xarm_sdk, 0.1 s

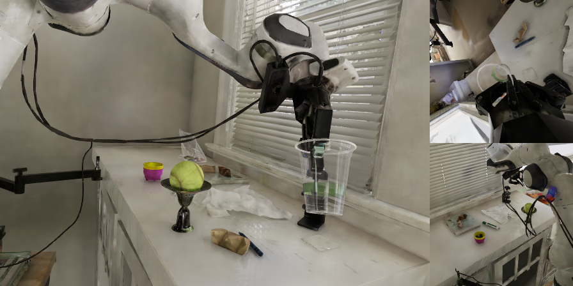R 636 -161 149, -21 -58 -79, 26 74 -61, 7. Camera 317 -591 241, 29 95 -13, 96 -28 9
arm.set_servo_cartesian([635.6, -161.4, 149.0, -142.1, -0.2, 160.6])
arm.set_gripper_position(65)

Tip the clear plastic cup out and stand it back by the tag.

arm.set_servo_cartesian([657.9, -174.1, 119.5, -143.2, 0.0, 162.0])
arm.set_gripper_position(67)
